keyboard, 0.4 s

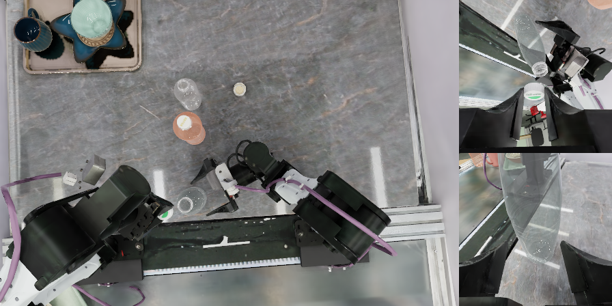R -73 851 -56, -87 10 -48, -47 7 88, 85. L -139 655 -68, 20 97 14, 61 -24 75, 30. Camera 931, -1 100 6, 100 1 0

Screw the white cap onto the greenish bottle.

R> a13 f10 s7 L> d1 x30
